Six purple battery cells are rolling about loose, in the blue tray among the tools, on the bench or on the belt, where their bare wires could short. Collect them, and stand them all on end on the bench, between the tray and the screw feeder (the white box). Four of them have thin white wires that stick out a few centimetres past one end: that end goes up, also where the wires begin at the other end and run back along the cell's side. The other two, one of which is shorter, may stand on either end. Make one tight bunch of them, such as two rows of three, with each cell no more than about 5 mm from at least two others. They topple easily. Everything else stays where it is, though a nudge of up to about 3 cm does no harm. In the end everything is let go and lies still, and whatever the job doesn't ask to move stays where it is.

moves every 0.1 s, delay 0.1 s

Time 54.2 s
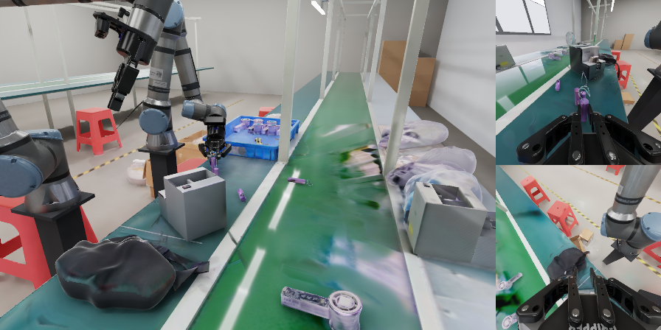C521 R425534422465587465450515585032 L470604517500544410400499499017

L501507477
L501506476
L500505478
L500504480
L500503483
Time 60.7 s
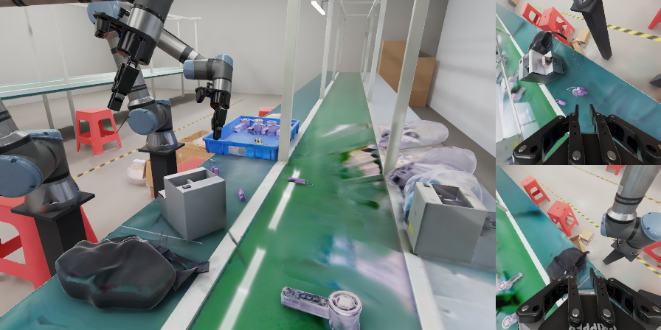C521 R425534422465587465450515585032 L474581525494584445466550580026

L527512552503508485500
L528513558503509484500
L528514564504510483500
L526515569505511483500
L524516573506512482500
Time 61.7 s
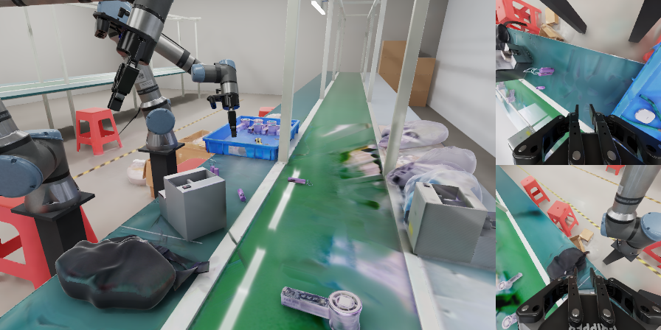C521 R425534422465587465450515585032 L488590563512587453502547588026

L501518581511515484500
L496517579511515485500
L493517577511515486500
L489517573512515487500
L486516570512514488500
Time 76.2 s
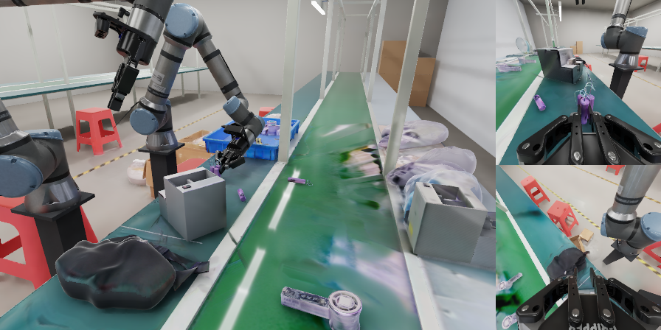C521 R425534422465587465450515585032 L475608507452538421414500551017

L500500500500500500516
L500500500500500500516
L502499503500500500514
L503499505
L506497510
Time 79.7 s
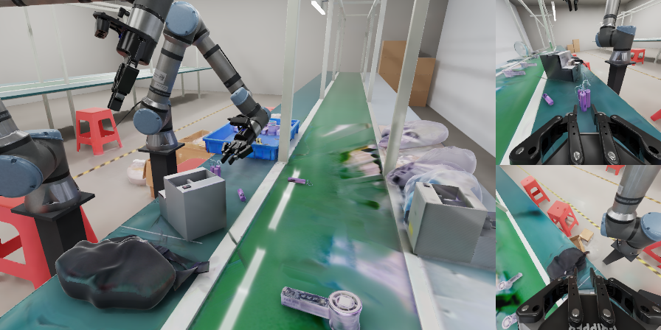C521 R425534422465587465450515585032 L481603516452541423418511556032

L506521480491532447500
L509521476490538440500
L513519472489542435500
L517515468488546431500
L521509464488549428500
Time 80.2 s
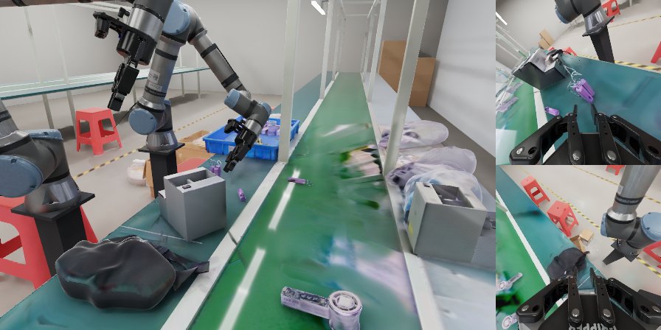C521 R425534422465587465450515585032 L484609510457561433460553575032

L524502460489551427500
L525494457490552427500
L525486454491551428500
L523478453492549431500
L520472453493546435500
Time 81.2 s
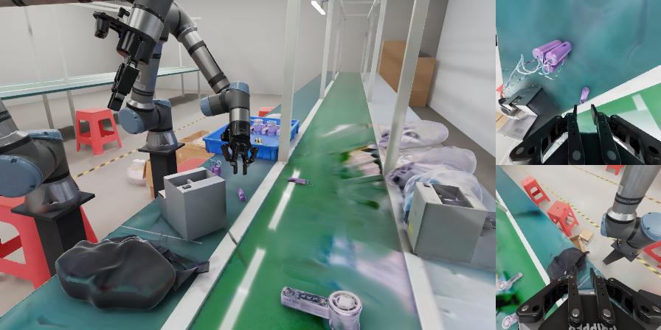C521 R425534422465587465450515585032 L496601485504581441593518531032

L501486486499512483500
L500492492500507490500
L499496496500503495500
L499498498
hold
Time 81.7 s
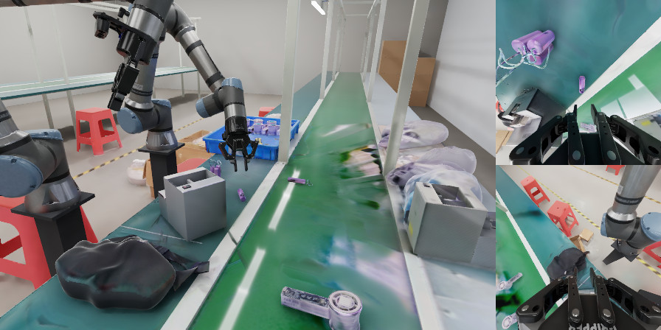C521 R425534422465587465450515585032 L497596481511579440598501519032

hold
hold
hold
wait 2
L500506499501500503494
L500512499503500505494
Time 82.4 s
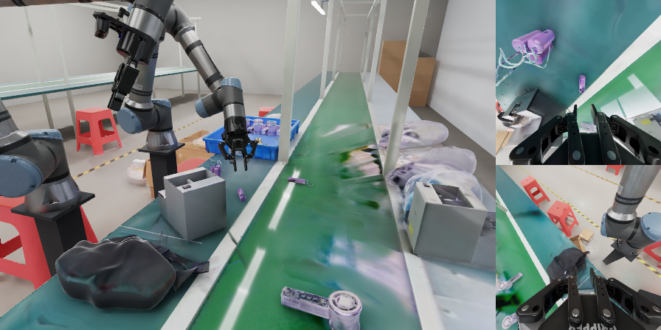C521 R425534422465587465450515585032 L497596481512579440598500519032

L500518498504500508494
L500521498505500509490
L500523498506500510500
L500524498506500511500
L500524499506500511500
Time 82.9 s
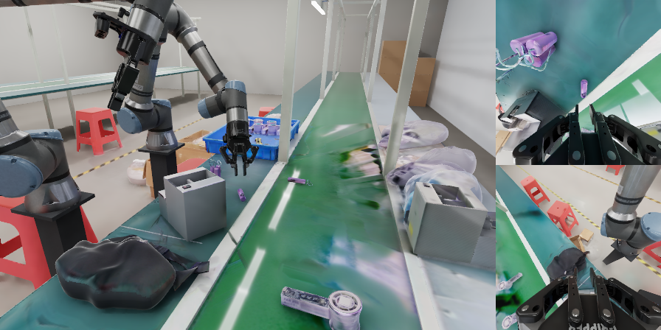C521 R425534422465587465450515585032 L496601481506582443598507519025

L500524499506500511500
L500524499505500508500
L500524499503500506500
L500525499502500503500
L501525499
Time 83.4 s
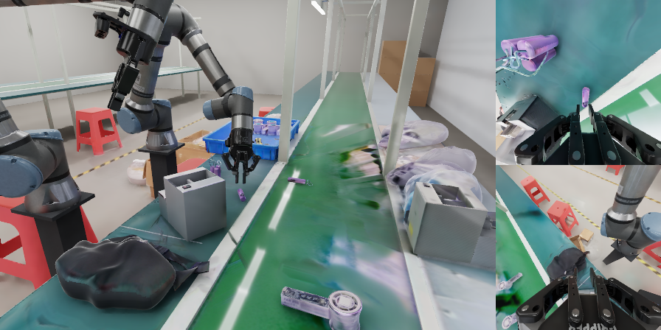C521 R425534422465587465450515585032 L496608480498585448597515520022

L501523499
L501521499
L500517500
L500515500
L500511500
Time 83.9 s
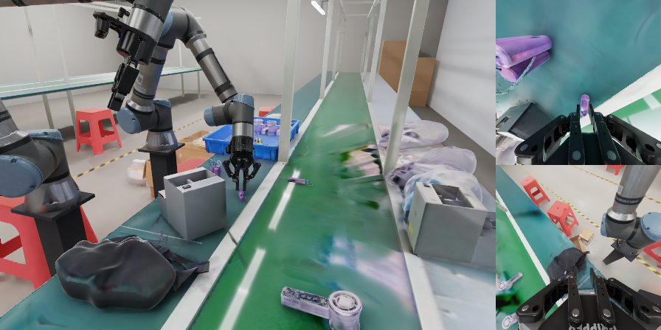C521 R425534422465587465450515585032 L496614480497586448597515520022

L500509500
L500506500
L500504500
L500503500
L500502500
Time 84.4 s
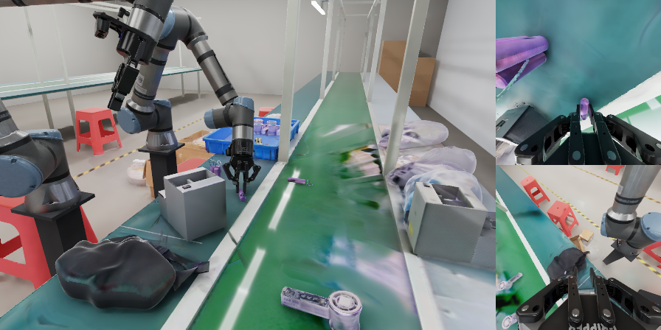C521 R425534422465587465450515585032 L496616480497586448597515520022

L500502500500500500478
L500501500500500500478
L500500500500500500478
L500500500
L500500501500500500483
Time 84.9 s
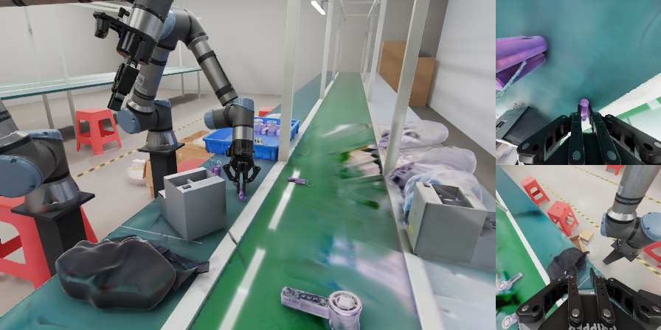C521 R425534422465587465450515585032 L496617480497586448597515520017

L500500501500500500483
L500500500500500500483
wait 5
L500500500
L500496500
L500493500
L500487501
L500481500
L501477500500497503490
L501475500499494506490
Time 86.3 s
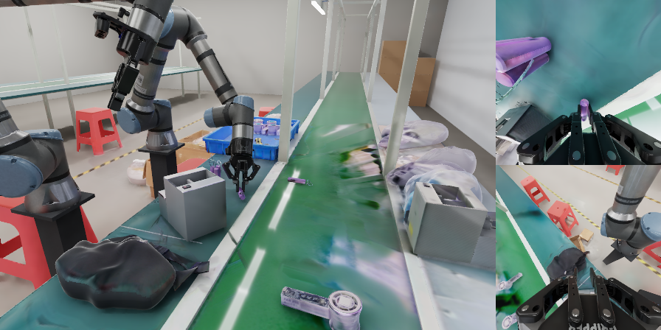C521 R425534422465587465450515585032 L496615480497586449597516520017

L501474500499488512490
L500473500499483517490
L500473500499479520490
L500473500499477522490
L500473500499476523490
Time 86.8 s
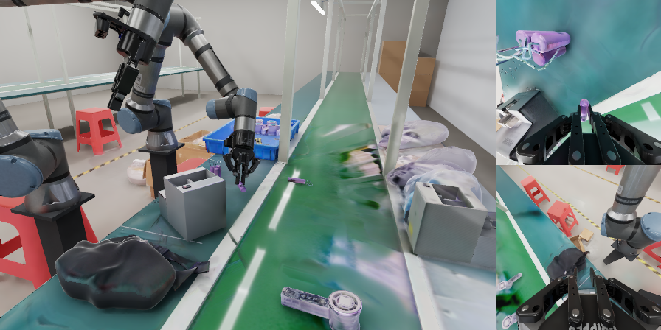C521 R425534422465587465450515585032 L496608480492585448590529532017

L500473500498476524490
L500473501498476524490
L499473501498476524490
L499473501498476524490
L499472502499475525490
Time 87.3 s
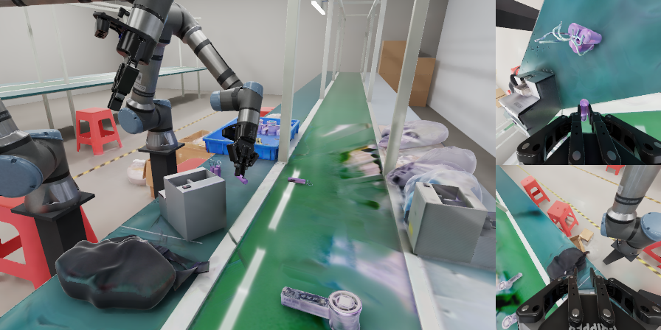C521 R425534422465587465450515585032 L495600481485581444570549552017

L499472502499475525490
L499472502499475525490
L498473503499475524490
L498473503498476524490
L498473503498476524490
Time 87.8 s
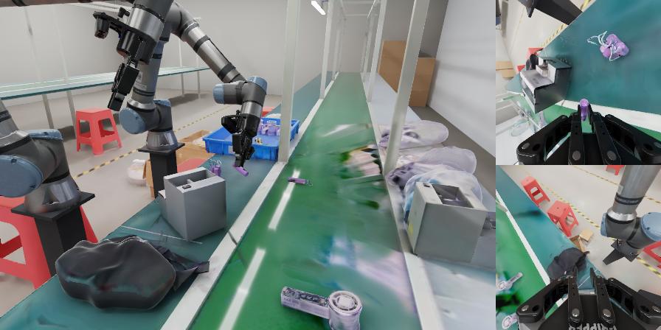C521 R425534422465587465450515585032 L494593481479576438539564566017

L497474504498476524490
L496475505499475525490
L496475505499475525490
L495475506499475525490
L494475507499475525490
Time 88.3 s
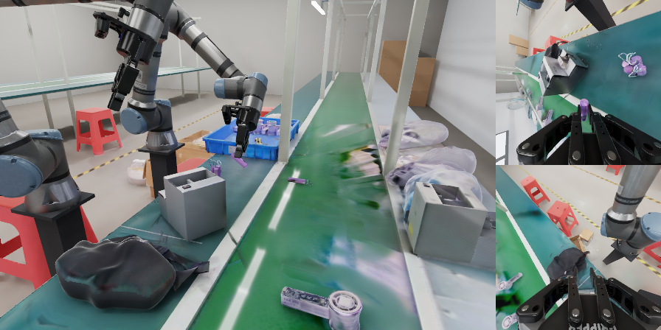C521 R425534422465587465450515585032 L493585483477570432503570571017

L493476508498476524490
L493477509498476524490
L495482507499482518490
L496488505499487513490
L498492503499493507490
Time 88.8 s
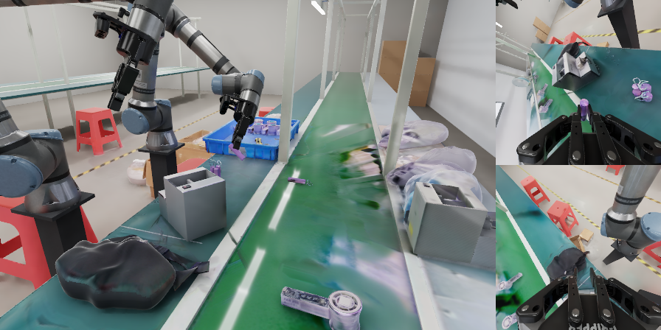C521 R425534422465587465450515585032 L491579485478564426469568567017

L499496501500496504490
L500497500
L500498500
hold
hold
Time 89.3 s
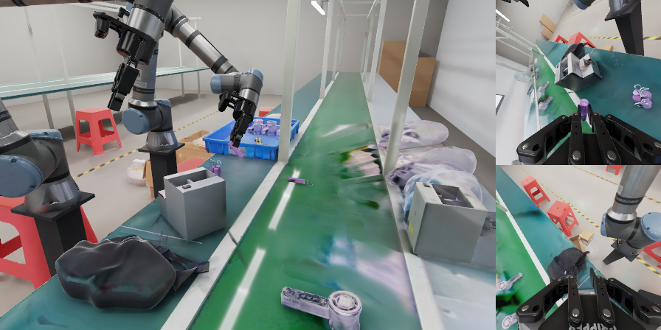C521 R425534422465587465450515585032 L491578486479562425463566565017

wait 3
L500503507500498502490
L498510524501490509490
L493520548501479520490
L484530571502466532490
L473538588501455543490
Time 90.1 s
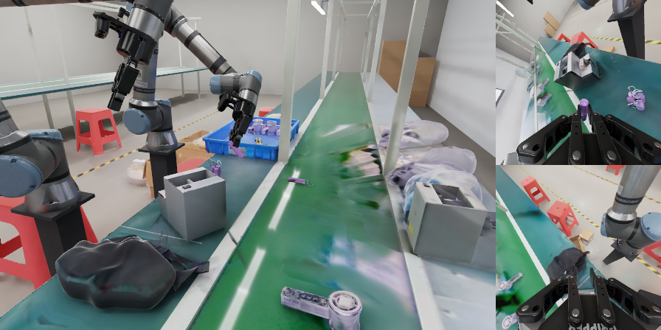C521 R425534422465587465450515585032 L490579491480561424453562562017

L461543593500448550490
L452544588497444554490
L447541575495446553490
L449535557494452547490
L459526538494463537490
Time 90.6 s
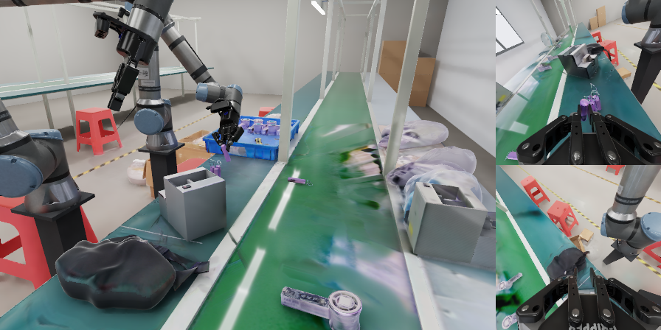C521 R425534422465587465450515585032 L480592517493554416406525524017

L472517522495475524490
L483510511497485514490
L492505505498492507490
L496503503499497503490
L498501501
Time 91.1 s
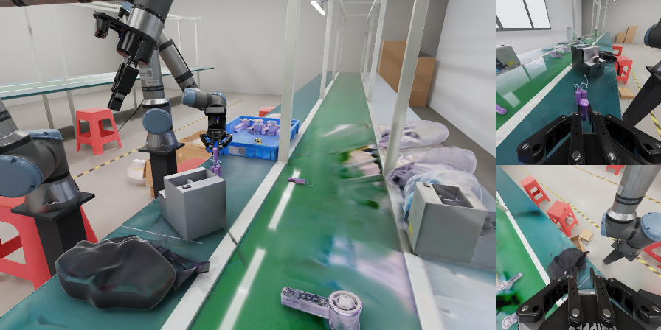C521 R425534422465587465450515585032 L471597525502550413400501498017

hold
hold
hold
hold
hold
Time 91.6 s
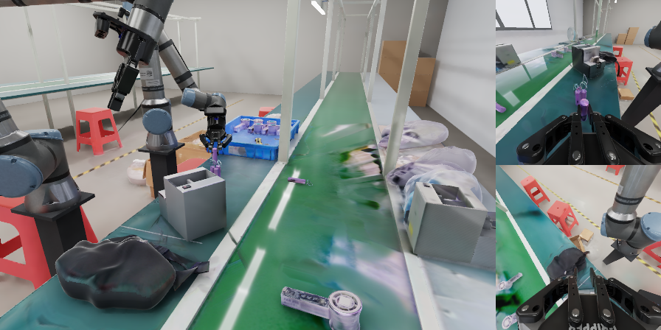C521 R425534422465587465450515585032 L471597525502550413400500497017

L501504497
L501508494
L501511491
L501514488
L500514487
L500515486
L500514485
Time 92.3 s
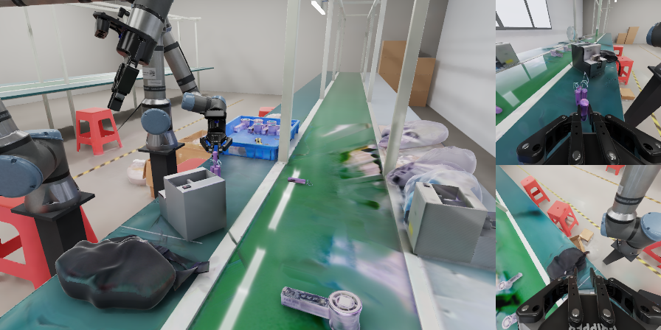C521 R425534422465587465450515585032 L471600522502550413400500497017

L500514484
L500513483
L500512483
L500511482
L500510481
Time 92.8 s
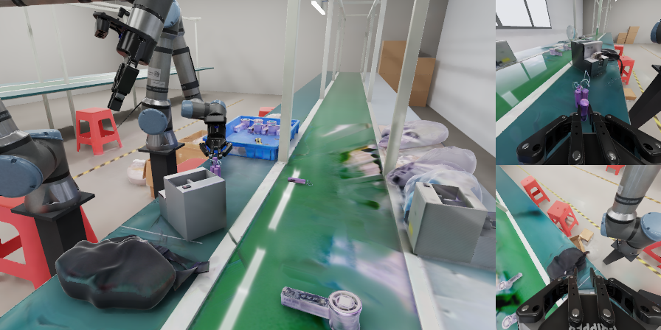C521 R425534422465587465450515585032 L471604518502550413400500497017

L501508482
L501506482
L501504485
L501503487
L501502491
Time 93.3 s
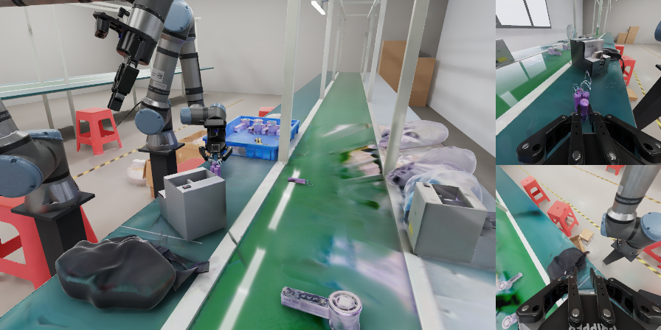C521 R425534422465587465450515585032 L471607513502550413400500497017

L500501494
L500501497
hold
hold
hold
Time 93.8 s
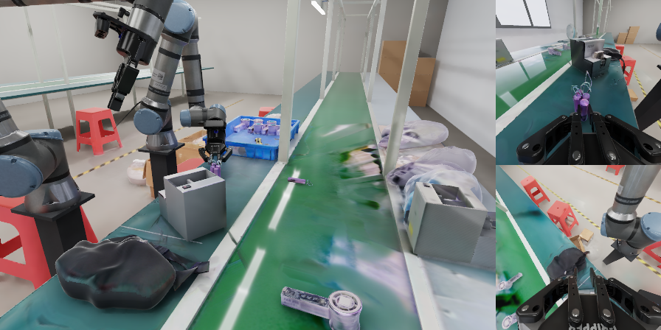C521 R425534422465587465450515585032 L471607511502550413400500497017

L500502499
L501504499
L501503500
L500503500
hold
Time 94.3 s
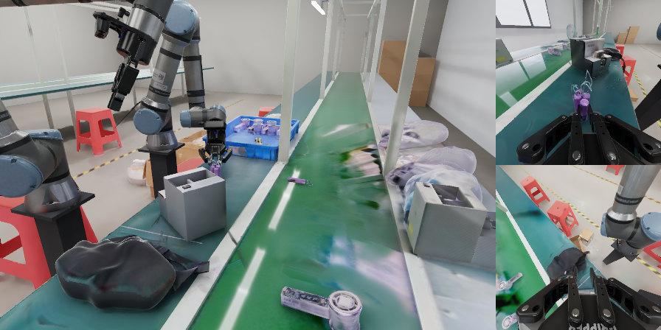C521 R425534422465587465450515585032 L471608511502550413400500497017

hold
L500500500500500500514
L500500500500500500509
L500500500500500500509
L500500500500500500509
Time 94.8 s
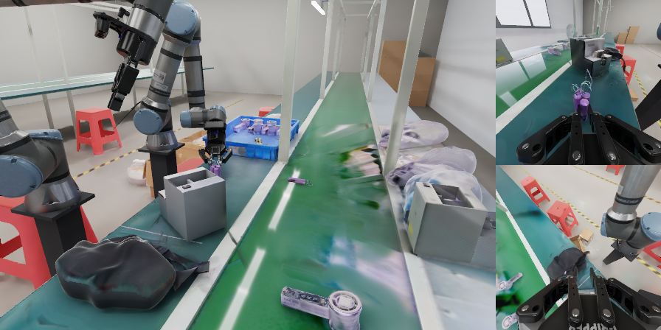C521 R425534422465587465450515585032 L472608511502550413400500497018

L500499503500500500508
L500498506
L500494510
L500490513
L499486514
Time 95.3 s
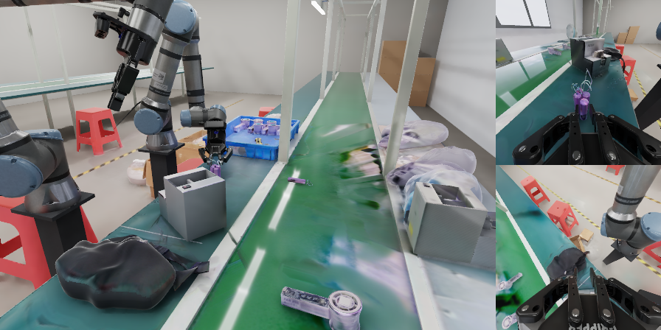C521 R425534422465587465450515585032 L472607512502550413400500498026

L499483514
L499481513504497503500
L499479512507495505500
L500479510513490508500
L500478509518487511500
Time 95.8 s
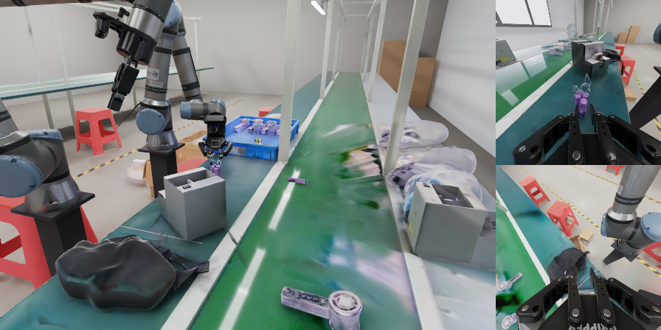C521 R425534422465587465450515585032 L471602516503552415400499496026

L500478508521484513500
L501477507523483514500
L501477506524482514500
L501476506525482514500
L501476505525481514500
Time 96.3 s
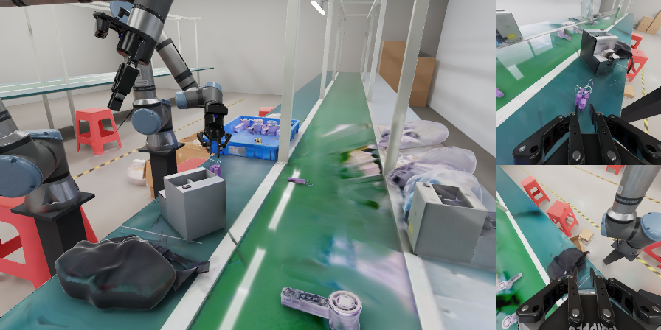C521 R425534422465587465450515585032 L471596518507570429403488479026

L500475504526481514500
L500475504526481515500
L500474503526481515500
L500474503525481515500
L499474503525482514500
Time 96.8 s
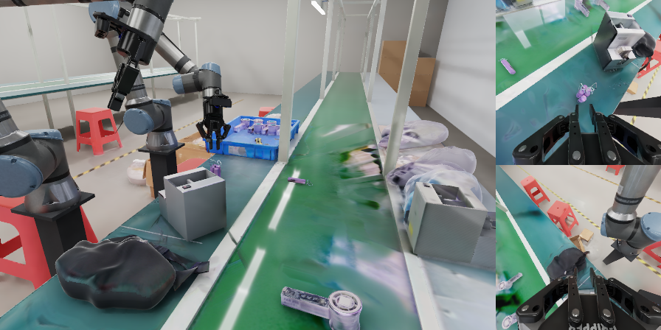C521 R425534422465587465450515585032 L471589519506587452412482457026

L499474502525482514500
L499474502526482514500
L499475502526482515500
L499475501526482515500
L499475501526482515500
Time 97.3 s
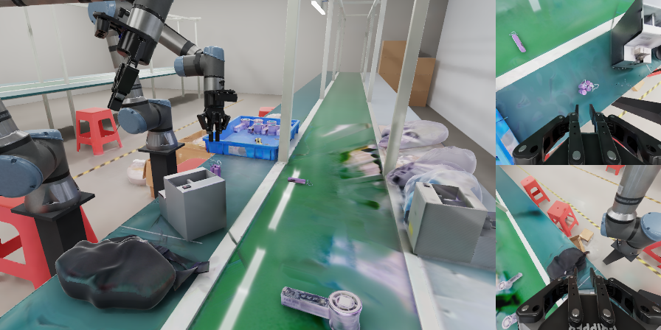C521 R425534422465587465450515585032 L471582520498597477425483436026

L499474501526482515500
L499480501520486511500
L499486500513490507500
L500492500508495504500
L500496500504497502500
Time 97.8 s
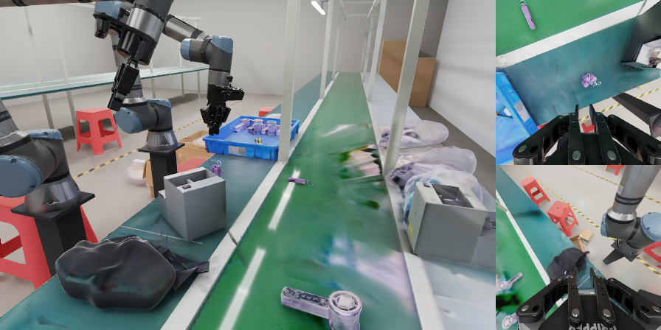C521 R425534422465587465450515585032 L471576520487599498438490422026

L500498500
hold
hold
hold
hold
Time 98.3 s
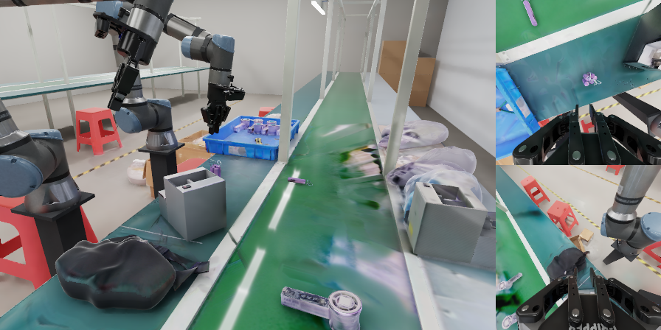C521 R425534422465587465450515585032 L471575520486599501440492421026

hold
L503500500
L511498497501500500500
L523496494502498501500
L538495491504497503500
L552494487506495504500
L567495484507494505500
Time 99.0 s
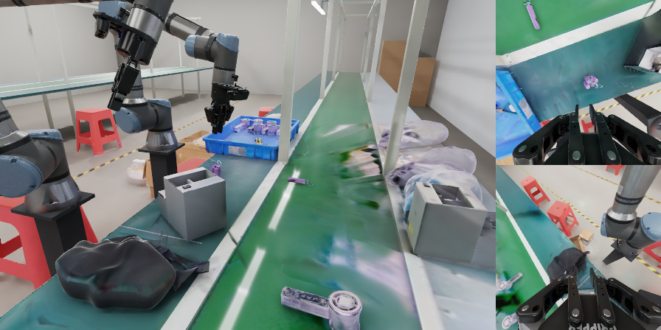C521 R425534422465587465450515585032 L476574518485599502441492420026

L579499482509492506500
L589504481510491507500
L597511481511491507500
L601518483512490508500
L602527485513490508500
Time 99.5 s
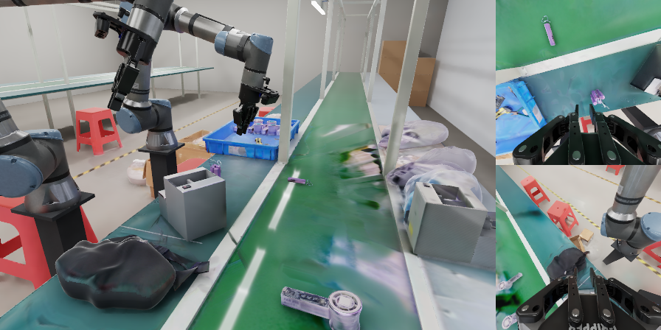C521 R425534422465587465450515585032 L499574513478597510448497415026

L601535488514490508500
L597543492514490508500
L590550496514491508500
L582555500513491508500
L572558503512492508500
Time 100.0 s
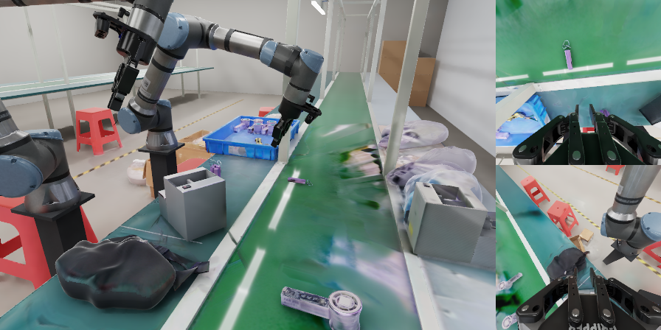C521 R425534422465587465450515585032 L529584509469593521456505410026

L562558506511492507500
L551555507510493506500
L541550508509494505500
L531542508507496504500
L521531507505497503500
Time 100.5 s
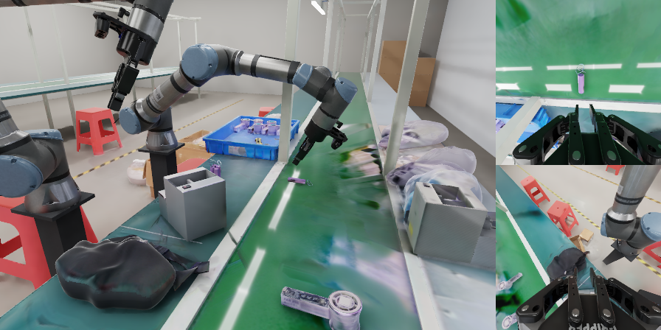C521 R425534422465587465450515585032 L547601510461587528463513408026

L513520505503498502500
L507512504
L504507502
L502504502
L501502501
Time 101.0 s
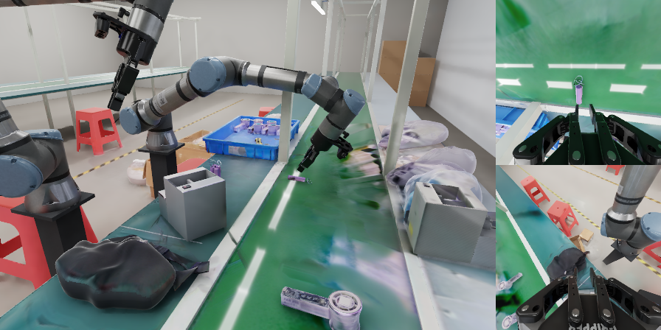C521 R425534422465587465450515585032 L551607511458586530464515408026

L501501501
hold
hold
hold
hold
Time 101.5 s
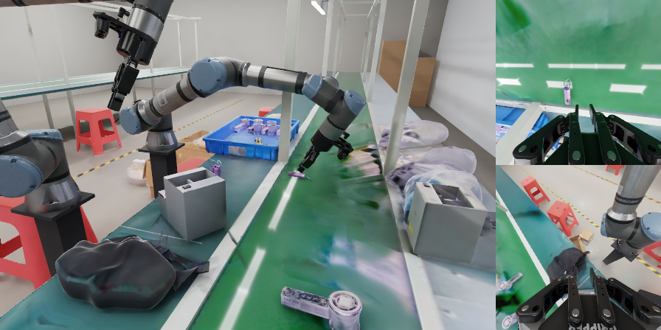C521 R425534422465587465450515585032 L552607511458586531464515408026

hold
L500500505501502501500
L501500511501504501500
L502500516502506502500
L502501519502507502500
L502501521502508502500
L502501522502508502500
L503501522502508502500
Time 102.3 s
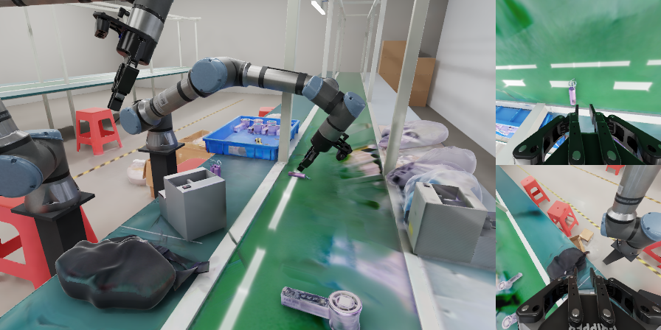C521 R425534422465587465450515585032 L552608516458584535459516410026

L503503522502508502500
L503505520502508503500
L502508519502508503500
L502511515501506502500
L501515513501504501500
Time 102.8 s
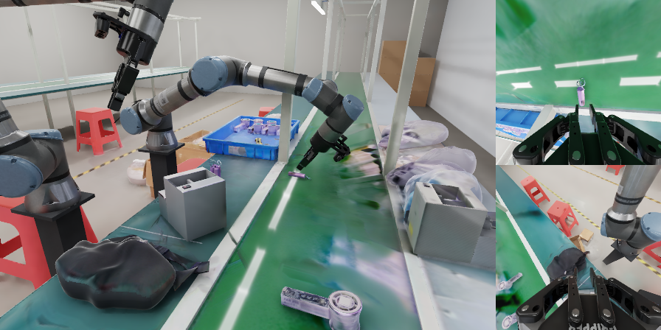C521 R425534422465587465450515585032 L553609522459582540451517414026

L501518509
L501520506
L501519504
L500519502
L500517501
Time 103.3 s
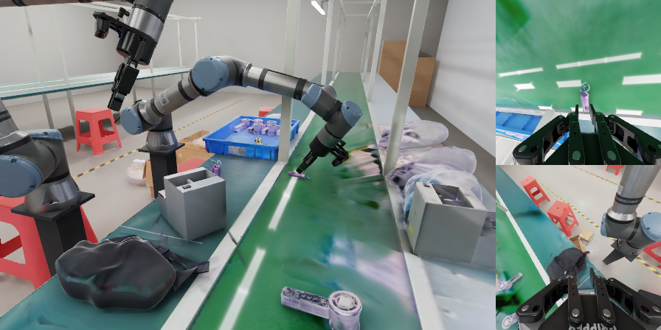C521 R425534422465587465450515585032 L554614525460582541449517416026

L500514501
L500511501
L500508501
L499506500
L499504500
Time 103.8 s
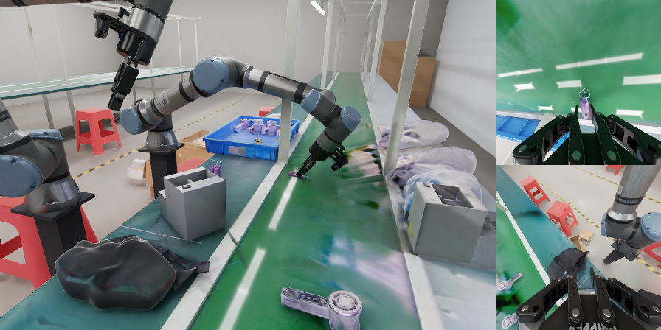C521 R425534422465587465450515585032 L554618525460582541449518416026

L499502500
hold
L500501500500501500474
L500501500500501500474
L500500500500500500474
